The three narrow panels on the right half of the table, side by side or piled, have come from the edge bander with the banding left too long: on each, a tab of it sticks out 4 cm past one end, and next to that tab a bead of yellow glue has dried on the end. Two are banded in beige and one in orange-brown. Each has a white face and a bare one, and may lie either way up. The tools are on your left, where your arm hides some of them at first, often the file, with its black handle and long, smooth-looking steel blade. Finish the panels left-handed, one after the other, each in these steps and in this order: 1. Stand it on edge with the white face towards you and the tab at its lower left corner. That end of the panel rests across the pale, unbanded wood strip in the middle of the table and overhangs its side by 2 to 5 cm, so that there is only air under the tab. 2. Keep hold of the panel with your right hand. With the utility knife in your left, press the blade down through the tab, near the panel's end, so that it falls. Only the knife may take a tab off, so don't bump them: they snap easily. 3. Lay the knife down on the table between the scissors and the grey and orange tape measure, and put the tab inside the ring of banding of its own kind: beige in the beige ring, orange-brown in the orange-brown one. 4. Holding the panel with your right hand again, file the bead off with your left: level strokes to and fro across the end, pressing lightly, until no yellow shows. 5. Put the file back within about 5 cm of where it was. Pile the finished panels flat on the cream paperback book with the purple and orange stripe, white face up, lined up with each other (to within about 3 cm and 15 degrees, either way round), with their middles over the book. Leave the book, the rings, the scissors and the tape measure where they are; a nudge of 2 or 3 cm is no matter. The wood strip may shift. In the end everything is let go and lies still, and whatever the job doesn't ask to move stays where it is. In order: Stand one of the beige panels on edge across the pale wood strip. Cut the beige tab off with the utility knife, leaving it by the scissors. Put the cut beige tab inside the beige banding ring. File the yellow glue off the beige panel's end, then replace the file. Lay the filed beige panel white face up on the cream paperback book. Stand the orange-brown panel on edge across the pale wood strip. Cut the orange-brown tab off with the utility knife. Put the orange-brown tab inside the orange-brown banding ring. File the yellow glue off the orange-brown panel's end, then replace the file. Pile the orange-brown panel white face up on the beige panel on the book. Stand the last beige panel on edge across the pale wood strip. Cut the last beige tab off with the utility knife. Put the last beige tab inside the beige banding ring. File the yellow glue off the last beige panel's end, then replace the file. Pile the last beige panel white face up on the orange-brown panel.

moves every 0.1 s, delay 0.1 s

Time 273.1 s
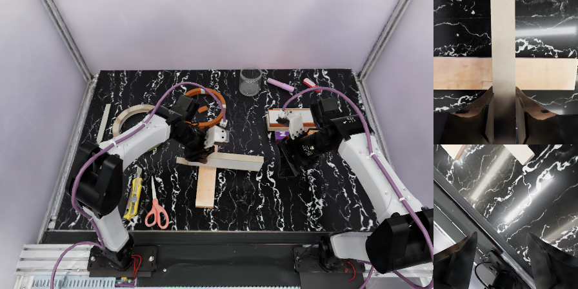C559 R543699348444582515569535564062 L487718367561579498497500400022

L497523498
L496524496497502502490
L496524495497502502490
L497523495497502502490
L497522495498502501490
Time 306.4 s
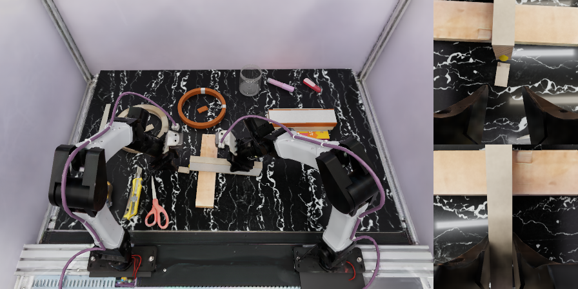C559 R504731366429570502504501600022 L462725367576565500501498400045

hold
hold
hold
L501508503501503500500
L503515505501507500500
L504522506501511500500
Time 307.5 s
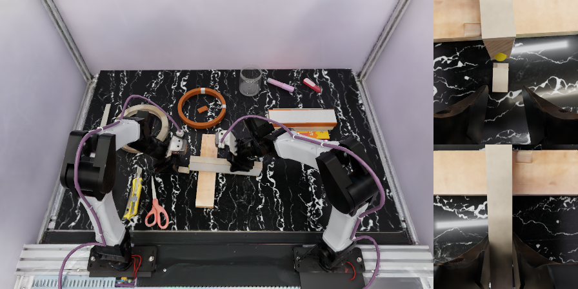C559 R504731366429570502504501600022 L462734367575565489489496401045

L502494505503501499500
L502495505
L502495505
L503500504
L503506501
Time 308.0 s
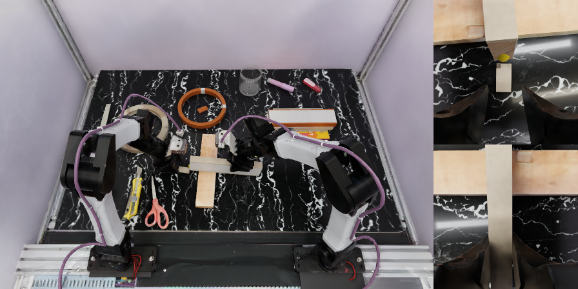C559 R504731366429570502504501600022 L463734368575565490488498401045

L502508500
L502511500
L502514499
L502516498
L502517497
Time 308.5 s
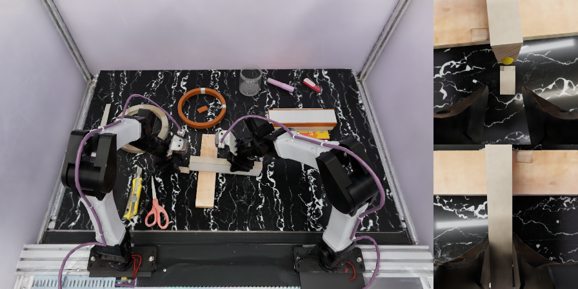C559 R504731366429570502504501600022 L464734369576565490487500401045

L501517496
L501516497
L501513496
L500511496
L500509495497498500500
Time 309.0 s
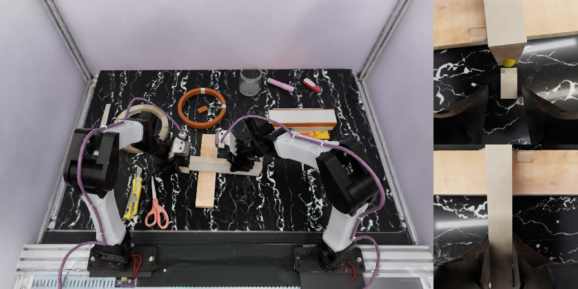C559 R504731366429570502504501600022 L465737369576565490486501401045

L499509495497498500500
L499509495497498500500
L499509495497498500500
L499508495497498501500
L499504498
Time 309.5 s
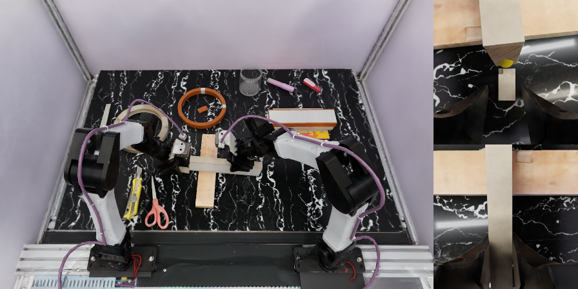C559 R504731366429570502504501600022 L465738369576564490487500401045

L498504499499499501460
L498504499499500502460
L497503498499500502467
L497503499500500502481
L497503499500500502481
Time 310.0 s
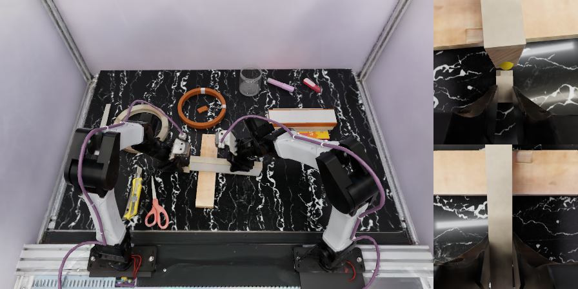C559 R504731366429570502504501600022 L465738369577563490488499401020

L497503499500500502481
L497503499
L497503499
L497503499
L498503499
L498503499
L498503499
L497503499
L497503499
L497503499
L498503499
L498503499
L498503499
L498503499
L496491499
L494480499
L491458500
L489436501
L485423515502495500490
L481419526505490498490
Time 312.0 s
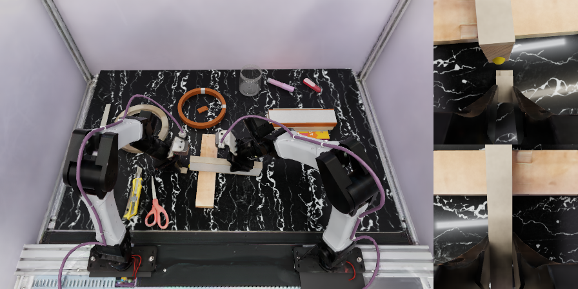C559 R504731366429570502504501600022 L463733368574566487488495401020

L476445530503485498490
L473470530501482498490
L476486528500483498490
L476490534501482498490
L475492541504481498490
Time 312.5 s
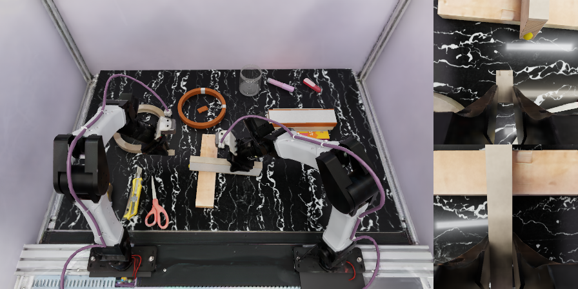C559 R504731366429570502504501600022 L453722377573568501506495400020

L475491544505482498490
L471488546507480497490
L469485548508480497490
L471483545508481497490
L468482546509481497490
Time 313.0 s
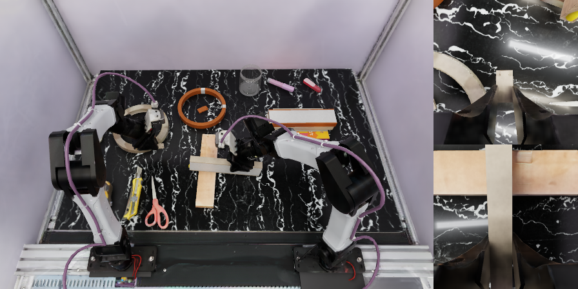C559 R504731366429570502504501600022 L441726386570570515529492405020

L467481546509481497490
L468481544509482497490
L464480544509481497490
L462479543509481497490
L464478540509482497490
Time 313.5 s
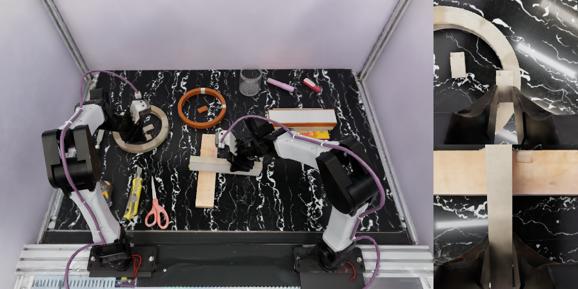C559 R504731366429570502504501600022 L429727395564570531550493414020

L468486537510485497490
L473494533510487498490
L483493528510492498490
L490499522509495498490
L495502516508498498490
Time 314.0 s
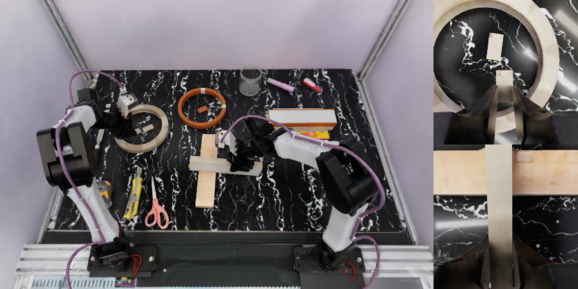C559 R504731366429570502504501600022 L419730403558569543564494424020

L497504513507499498490
L497504513507500498490
L497499514507500499490
L497496514508500499490
L497494514508500499490
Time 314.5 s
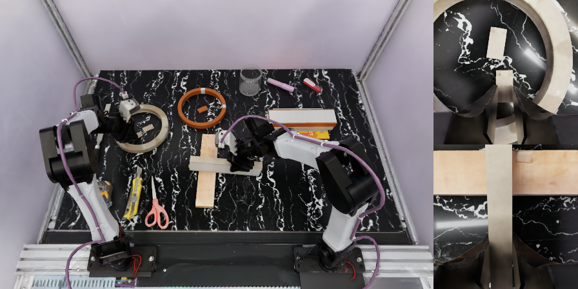C559 R504731366429570502504501600022 L419736403558569544565494424020

L498495513508500498490
L498495513507500498490
L498495512507500498490
L498494511506500498490
L498494510506500498490
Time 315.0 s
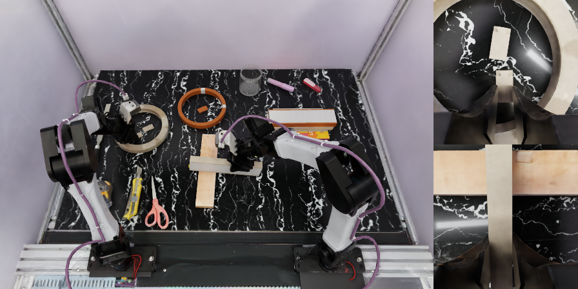C559 R504731366429570502504501600022 L418738404557568546565496424020

L498493509505500498490
L498494508505500498490
L498493508504501498490
L498493508504501498490
L499493507504500498490
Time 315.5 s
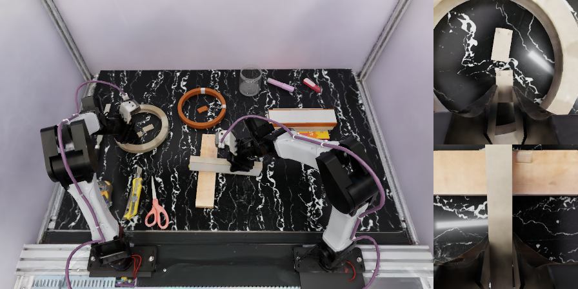C559 R504731366429570502504501600022 L418738405557567546565497424020

L499493507504500499490
L499494507503500500490
L500494505
L500494503
L500494503
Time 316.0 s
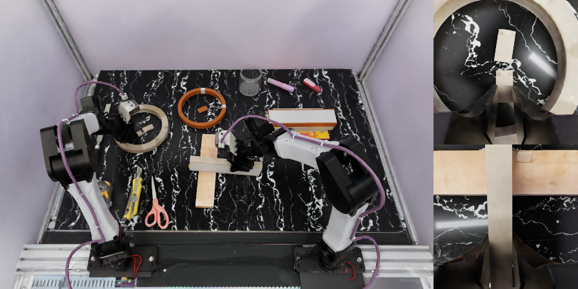C559 R504731366429570502504501600022 L418738405558566548565497424020

L500494503
L500494503
L500494503
L500495502
L501497501
L501498500
L501498499
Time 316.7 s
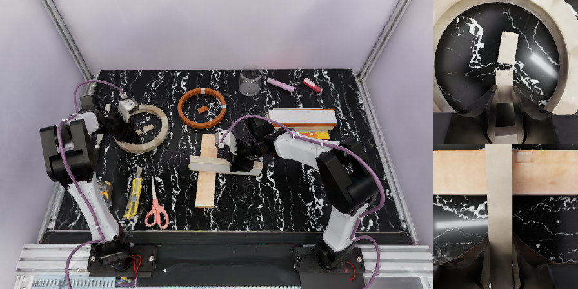C559 R504731366429570502504501600022 L418737406558566548565498424020

L501498499
L501498499
L501498499
hold
hold
L500499499500500500518
L501499499500500500518
L500499499500500500516
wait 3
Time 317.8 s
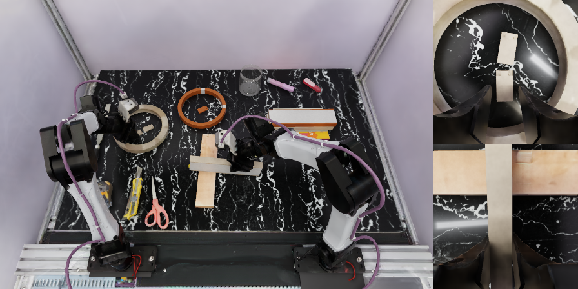C559 R504731366429570502504501600022 L418737406558566548565498424037

hold
L500495500
L500492499
L500471500
L500451501
L500442503
L500443501
L501462496
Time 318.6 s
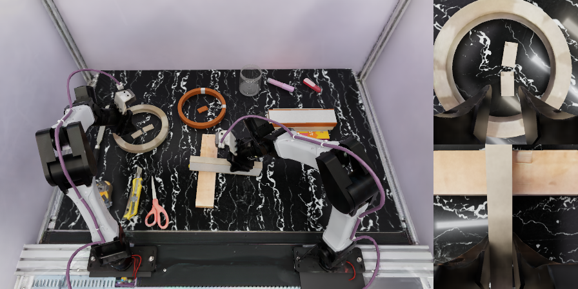C559 R504731366429570502504501600022 L417724408557565550565501424037

L502479493496500499500
L497492490493497501500
L491497490493493504500
L481500489492487509500
L471503488491481514500
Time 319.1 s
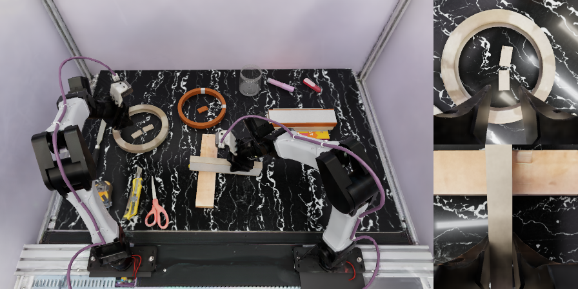C559 R504731366429570502504501600022 L417716406557566549567498426037

L465508485490477516500
L461515481488474517500
L459517479488473517507
L457516481490472518507
L456512481492472519506
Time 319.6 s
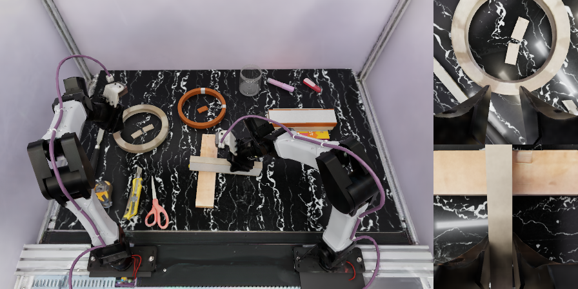C559 R504731366429570502504501600022 L408716400535578552582501443040

L456508482494471520500
L455505482495471520500
L455503481496470520500
L455501480497470519500
L458500480498471518500
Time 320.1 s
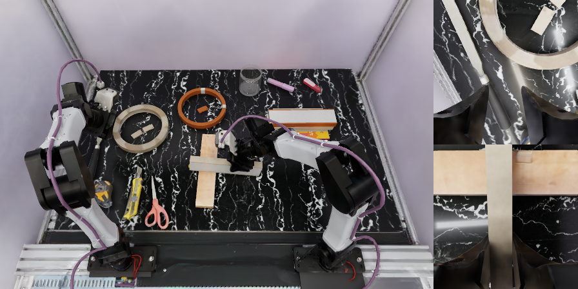C559 R504731366429570502504501600022 L397717392505586551594513468044

L465500485499476516500
L469501488500479514500
L472504489500482513500
L474505490500484512500
L477504491501486511500
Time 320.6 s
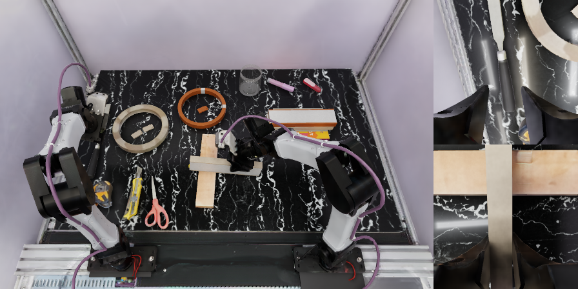C559 R504731366429570502504501600022 L389717386484587547597524489044

L480504495501489510500
L484506498502491509500
L486508500501493508500
L487510500501494507500
L488509500501495506500
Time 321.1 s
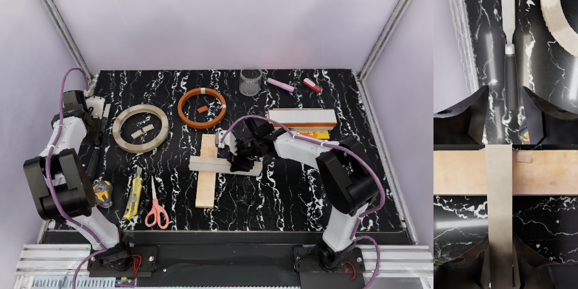C559 R504731366429570502504501600022 L386719384476586545596528497044

L489507501501495506500
L489506500501496506500
L489504501500496506500
L490504500500496506500
L490504500500496506500
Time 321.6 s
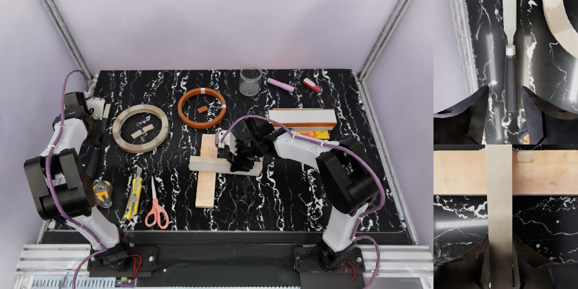C559 R504731366429570502504501600022 L386720384476585546596529498044

L490504500500496506500
L492504500500497505500
L494503500500498503500
L497503500
L499503500
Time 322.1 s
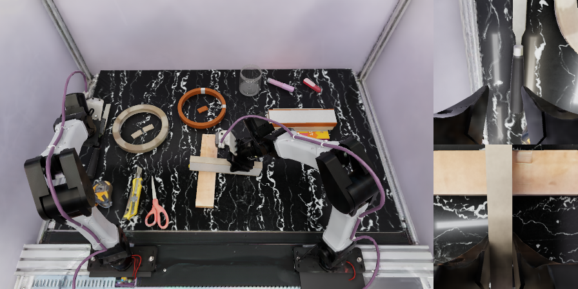C559 R504731366429570502504501600022 L384720384470584546594533501044

L500503500
L501503499
L501503499
L501503500
L501503500
L501502500
hold
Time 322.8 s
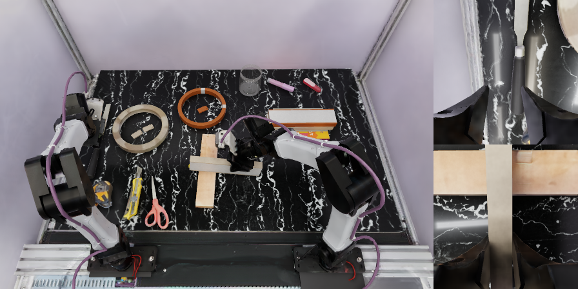C559 R504731366429570502504501600022 L383721384469584545594534501044

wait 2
L500508499
L499518497
L499527496500499500500
L499531497
L498527501
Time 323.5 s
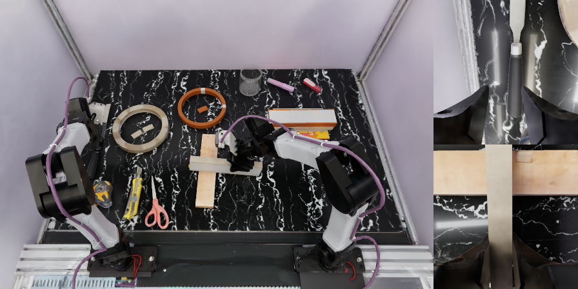C559 R504731366429570502504501600022 L384727382470585544594533501044

L497519504
L496510505503499501500
L496507505503499501500
L497507504
L498509503
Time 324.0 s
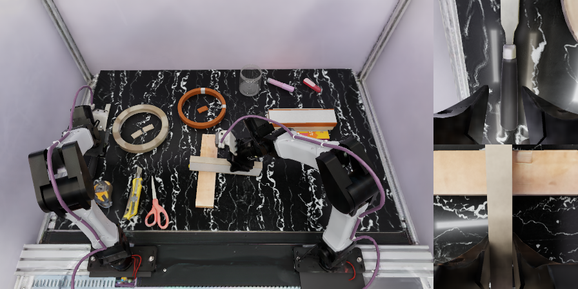C559 R504731366429570502504501600022 L383734382470585544594533501044

L499511501
L499510501
L499509502
L498508502
L499506502
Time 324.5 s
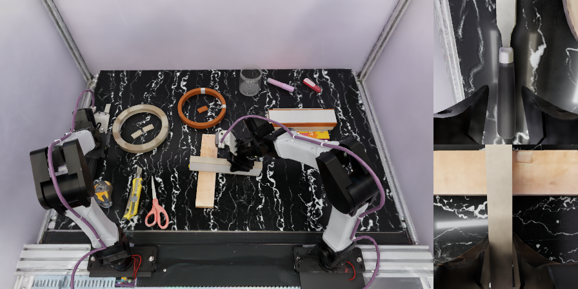C559 R504731366429570502504501600022 L383737382470585544594533501044

L499504501
L499503500
L499503499
L500503499
L500503499
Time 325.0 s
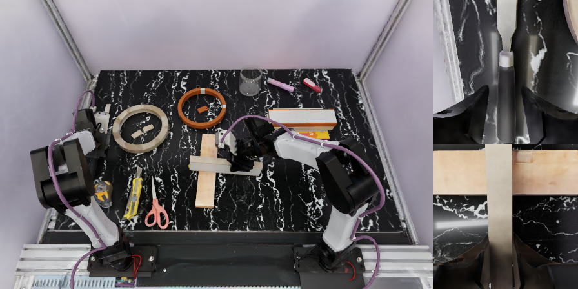C559 R504731366429570502504501600022 L383738383469584545594533502044

L500503498
L500503498
L500503497499500500460
L500503497499500500460
L500502498499500500469
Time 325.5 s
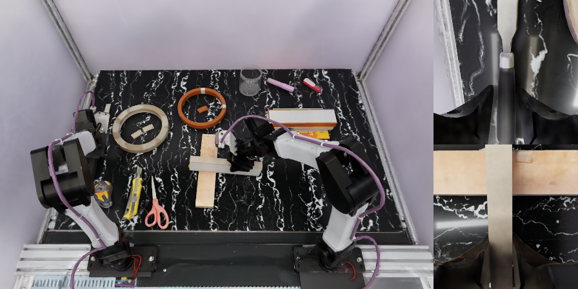C559 R504731366429570502504501600022 L383738383469584545594533502026

L500500499499500500481
L500500499499500500481
L500501499499500500481
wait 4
L500489499
L500478499
L500456499
L500434501
L508426506506501497490
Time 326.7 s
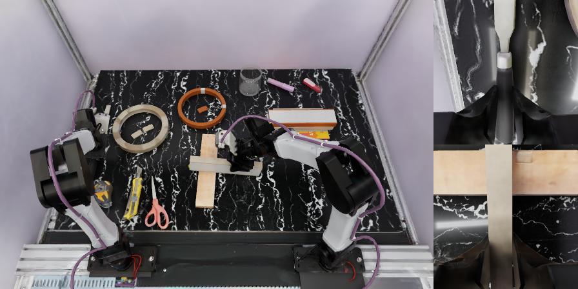C559 R504731366429570502504501600022 L384737381471587540595532501019

L517427510512501494490
L532444510516502488490
L545461510516503482490
L538472511514503485490
L544475512515503482490
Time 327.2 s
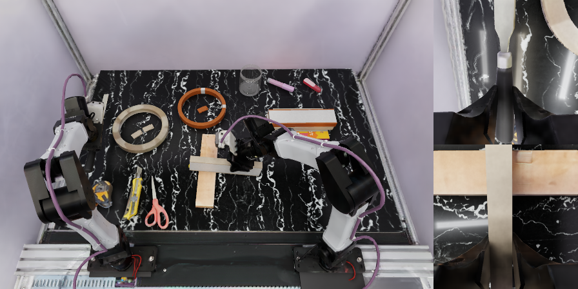C559 R504731366429570502504501600022 L389722381479587545597522504019

L548477509516504480490
L540477509515503484490
L545473509516504482490
L548471512517504480490
L541472512516504483490
